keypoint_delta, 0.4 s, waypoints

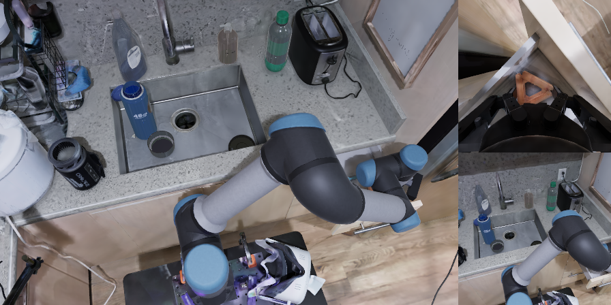R 536 1203 497, 0 100 -1, -48 -1 -88, 75. Camera 1251, 0 87 49, 100 0 0

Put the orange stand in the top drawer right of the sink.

R500503500505499509495499491
